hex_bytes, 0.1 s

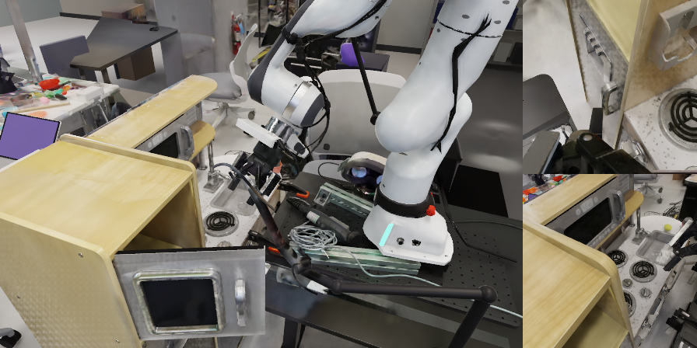R -55 543 700, -56 70 -44, -65 -3 76, 75. Camera 857, 0 56 83, 100 0 0

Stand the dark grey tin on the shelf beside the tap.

8008008007FC7FC80B266
